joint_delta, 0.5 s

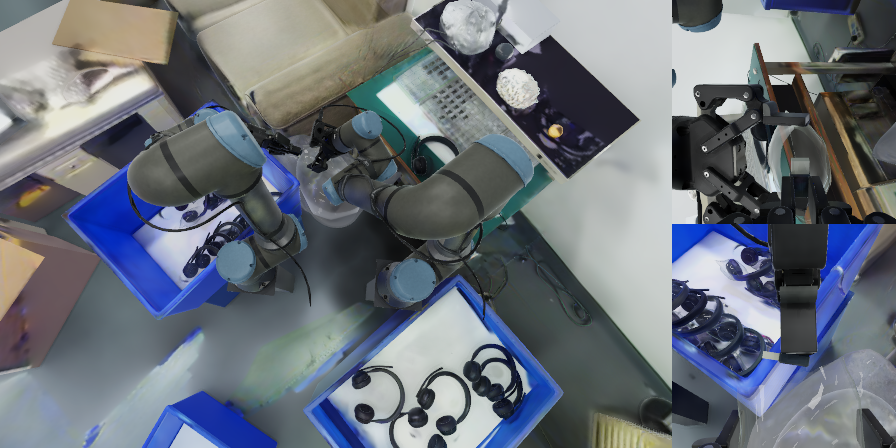R joints -47 -103 -131 -10 113 322, 400 91 96, 4 59 -81, 100 -7 0, 76. L joints -53 -103 -123 -103 43 -113, 403 143 122, -6 -93 -35, 2 35 -93, 13. Camera -88 -43 1135, 24 2 -97, 10 -99 0

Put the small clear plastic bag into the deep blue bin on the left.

R500500500500500500460 L490501492514492493487
